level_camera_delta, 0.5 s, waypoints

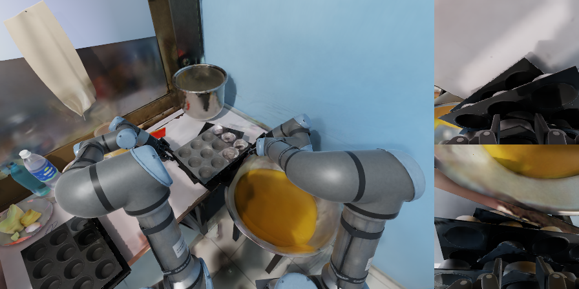R 163 816 712, -62 77 16, -26 0 -97, 40. L -250 813 675, 64 76 4, -7 0 100, 40. Camera 952, -2 73 68, 100 3 0

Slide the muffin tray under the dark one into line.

R490507498500503500499 L509508500500504500501
